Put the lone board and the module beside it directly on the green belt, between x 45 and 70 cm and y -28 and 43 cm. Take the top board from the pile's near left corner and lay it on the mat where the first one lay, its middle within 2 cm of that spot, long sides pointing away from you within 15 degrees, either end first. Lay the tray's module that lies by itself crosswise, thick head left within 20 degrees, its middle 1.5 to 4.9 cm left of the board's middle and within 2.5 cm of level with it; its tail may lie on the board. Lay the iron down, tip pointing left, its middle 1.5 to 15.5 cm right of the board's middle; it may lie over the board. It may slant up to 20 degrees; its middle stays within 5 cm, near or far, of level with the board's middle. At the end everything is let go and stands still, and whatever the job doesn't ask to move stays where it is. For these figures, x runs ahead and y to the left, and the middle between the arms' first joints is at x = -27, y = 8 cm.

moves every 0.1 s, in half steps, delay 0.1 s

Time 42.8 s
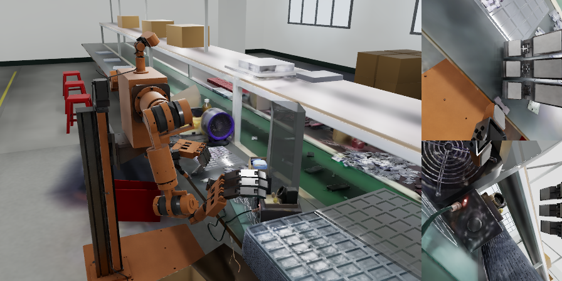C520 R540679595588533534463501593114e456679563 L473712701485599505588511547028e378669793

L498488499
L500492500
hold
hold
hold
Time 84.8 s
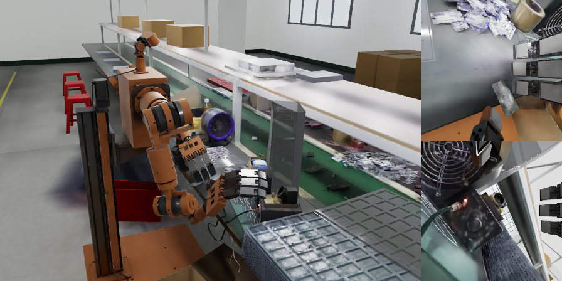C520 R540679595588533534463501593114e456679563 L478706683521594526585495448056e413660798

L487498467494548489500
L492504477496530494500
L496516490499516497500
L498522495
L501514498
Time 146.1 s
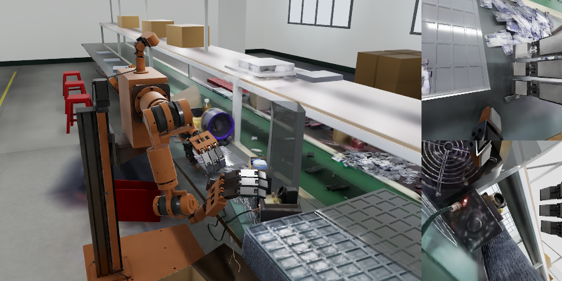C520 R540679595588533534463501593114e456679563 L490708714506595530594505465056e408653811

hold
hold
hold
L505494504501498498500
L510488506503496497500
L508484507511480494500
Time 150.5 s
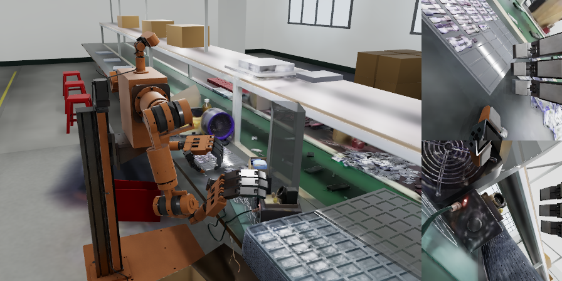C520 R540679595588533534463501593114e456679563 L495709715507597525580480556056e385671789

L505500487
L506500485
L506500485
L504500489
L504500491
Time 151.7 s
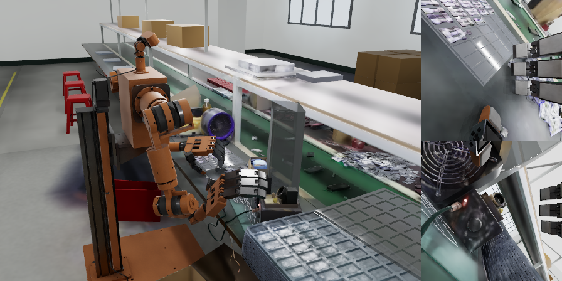C520 R540679595588533534463501593114e456679563 L497708711507597524581480555056e387672786

L544470529491496501500
L553478530493496501500
L551488529497496503500
L537494519
L525498512499498502500
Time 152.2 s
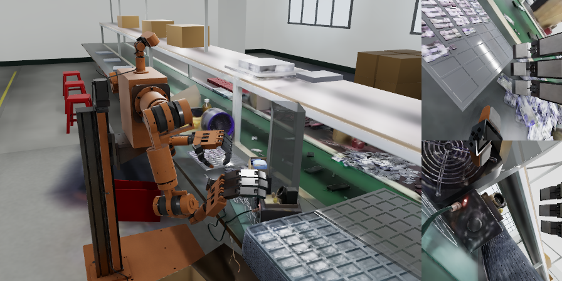C520 R540679595588533534463501593114e456679563 L508703719505598520579484559056e391671788

L537500519499496502500
L552502527499494504500
L551506529500494504500
L547510523500496506500
L529516514
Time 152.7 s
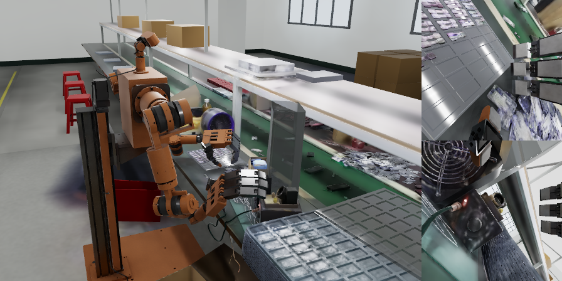C520 R540679595588533534463501593114e456679563 L519704725500598520577487562056e397671786

L513522505
L505514504
hold
hold
hold
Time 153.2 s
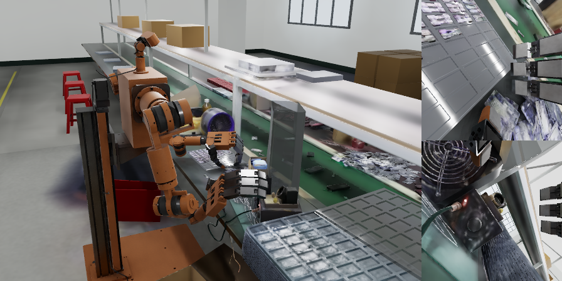C520 R540679595588533534463501593114e456679563 L522708727499598520577488563056e400671786

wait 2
L498502499
L496502499
L496502499
L496502499
L496504499
L496504499
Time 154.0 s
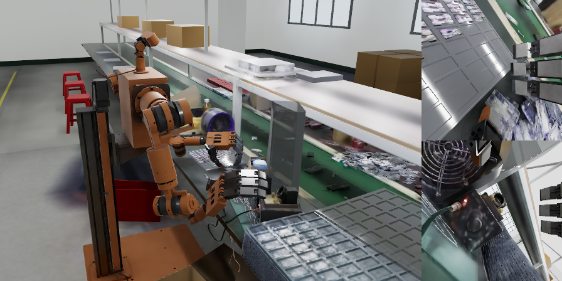C520 R540679595588533534463501593114e456679563 L522708727499598520577488563056e399671786

hold
L500502500
L500504500
L500506500
L500506500
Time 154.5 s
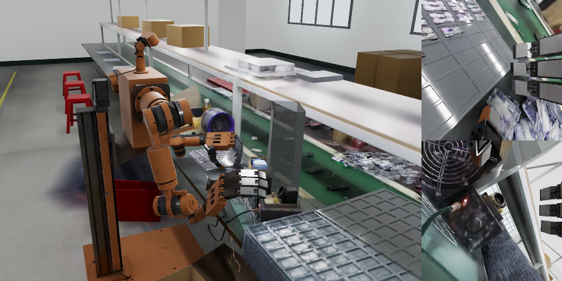C520 R540679595588533534463501593114e456679563 L521708726499598520577488563056e399671786

L500504500
L500504500
L500506500
L500506500
L500504500
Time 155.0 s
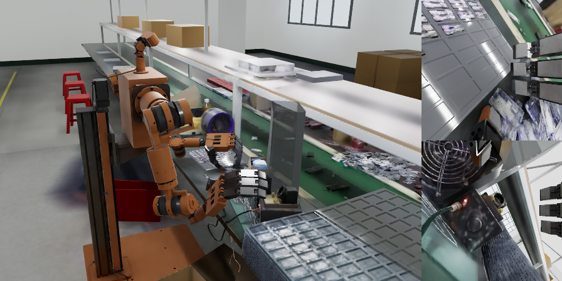C520 R540679595588533534463501593114e456679563 L521710726499598519577488563056e399671786

L500500500
hold
hold
hold
L497504501500500500492
L497506503500500500492
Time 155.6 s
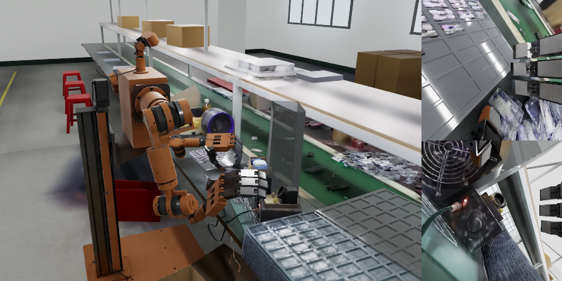C520 R540679595588533534463501593114e456679563 L521710726499598520577488563051e400671786

L499504504500500500494
L501502503500500500493
L502502501500500500495
L502502501500500500493
hold
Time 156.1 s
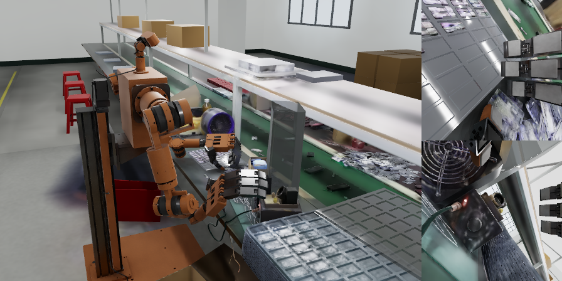C520 R540679595588533534463501593114e456679563 L521711726499598518577489563033e400671786

hold
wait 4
L499496502
L499494502
L500494500
L500490500
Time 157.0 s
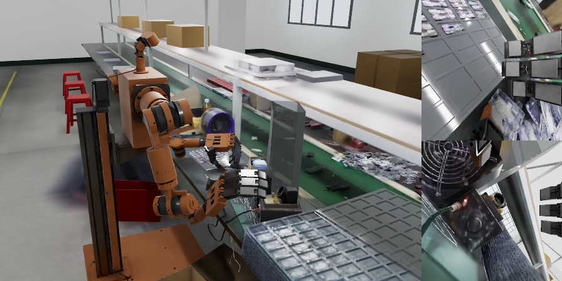C520 R540679595588533534463501593114e456679563 L521710726499598520577488563033e400671786

L500486500
L500482500
L499490497
hold
hold
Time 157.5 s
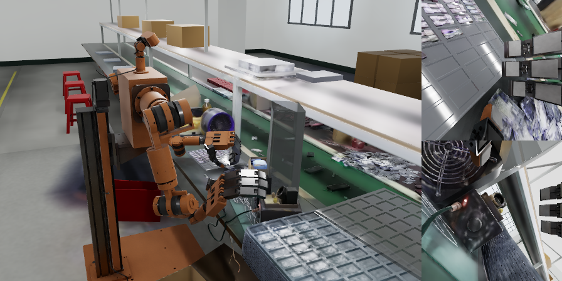C520 R540679595588533534463501593114e456679563 L521707726500598520577488562033e399671787

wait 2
L496494494504508501500
L491486490507516505500
L486484475517540511500
L481488462528562516500
L477488450530572510500
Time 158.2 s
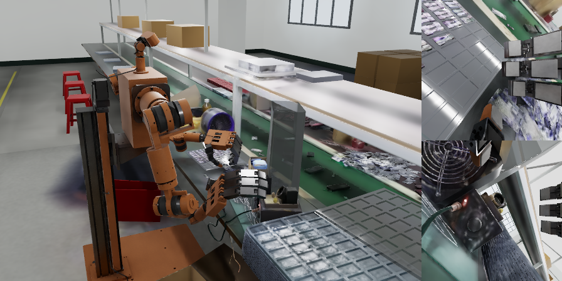C520 R540679595588533534463501593114e456679563 L519705723499595531589487543033e401668792

L473488439525574508500
L476494452516556502500
L477498454499536502500
L481500462495524502500
L483500467495520502500
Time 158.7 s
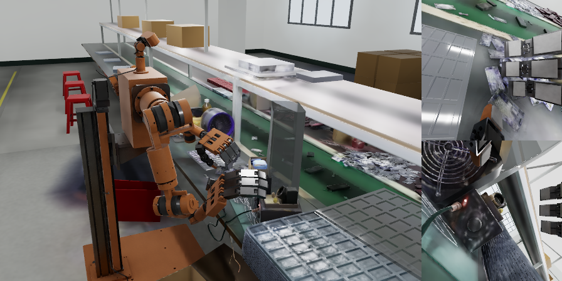C520 R540679595588533534463501593114e456679563 L512703709515590541599488491033e409665794

L480502458496542500500
L475504445493564501500
L474502442494580504500
L478502448499592502500
L485500462500578500500
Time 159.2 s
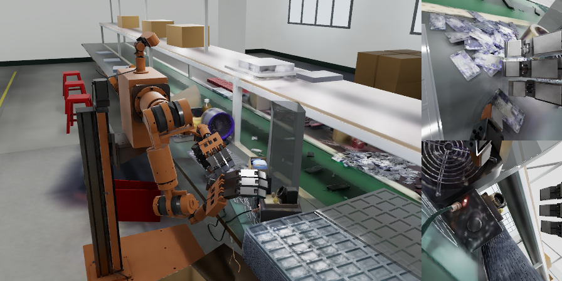C520 R540679595588533534463501593114e456679563 L507706697532591525580488441033e423661787

L487502469498564499500
L493514480500536500500
L496518488500514500500
L499518497
L498508499
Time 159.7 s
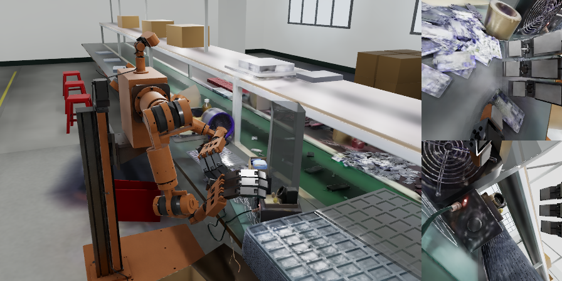C520 R540679595588533534463501593114e456679563 L505709692539591510552487415033e446648771

hold
hold
hold
hold
L500500500500500500516
L500500500500500500516
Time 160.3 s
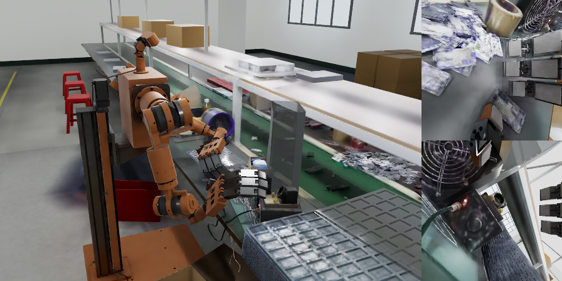C520 R540679595588533534463501593114e456679563 L504710692539592510552488415039e447648770

hold
hold
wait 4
L500498500
L500488500
L500482500
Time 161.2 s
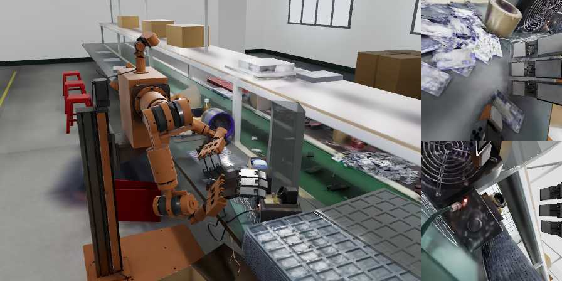C520 R540679595588533534463501593114e456679563 L504709691539591510551487415048e447648770

L500474500
L500466500
L500478500
L501496503
hold
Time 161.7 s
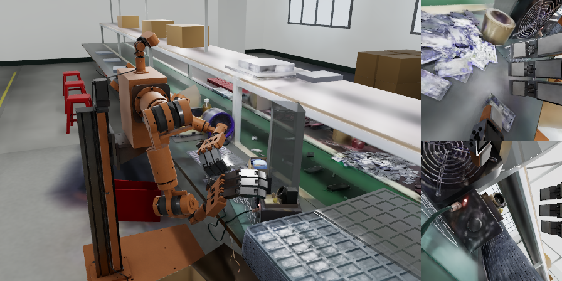C520 R540679595588533534463501593114e455679563 L505703691540591509551487415048e446648773

hold
hold
hold
R491504505497492507460 L496492505500496500500
R483508510494486515460 L494482510499492502500
R468518521484472528480 L481488537499480504500
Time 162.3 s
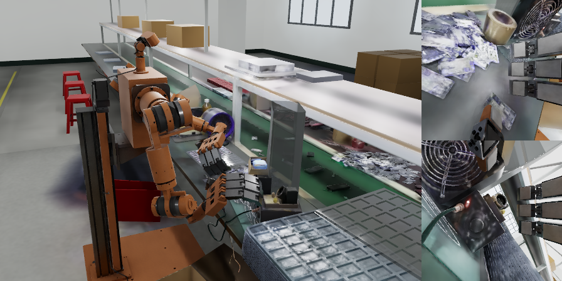C520 R539679596585537538459501591073e453678559 L504702692539591511553487416048e443650777

R455522531476460538473 L469494561499466504500
R441530539468454543500 L468500563499466504500
R440532541460450544500 L469502556499468504500
R443532544453446541500 L479502541499476504500
R447534546450444538500 L486504529499484502500
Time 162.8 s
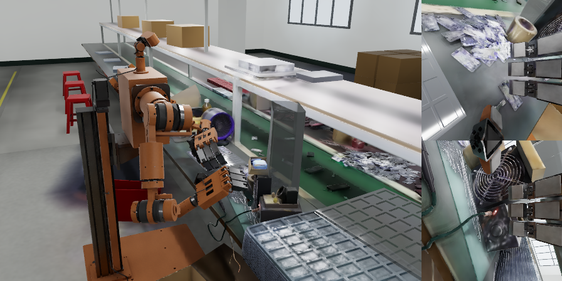C520 R526686606547575547427503568049e442665528 L496701705531593519573489433048e422658795

R456538549444444531500 L478498543497476501500
R463538550441444524500 L467494560497466503500
R469538550441446517500e534438443 L462490573496464505500
R475538552439446512500e526460467 L460484577496466505500
R480532544453458505500 L470488559499480504500
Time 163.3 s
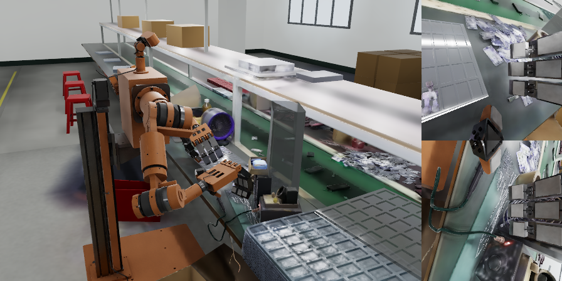C520 R516696619510599510402507521049e449645505 L489698719524594524589489455048e401659807

R481528536467468502500 L479494541
R491528522480482501500 L492496520
R494528515493494501500 L498498506
R498518506
R499504502
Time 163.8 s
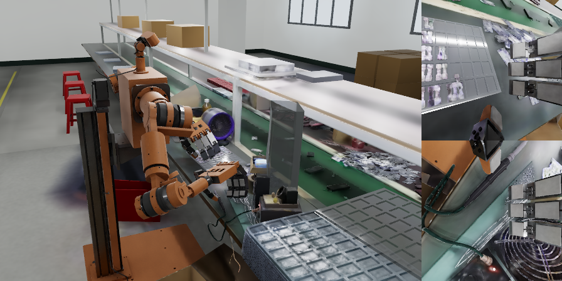C520 R513704626507599489400507499049e452646505 L486697727521595525591490461048e392657812

hold
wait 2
R498510499
R494522500
R494522500
R498516499
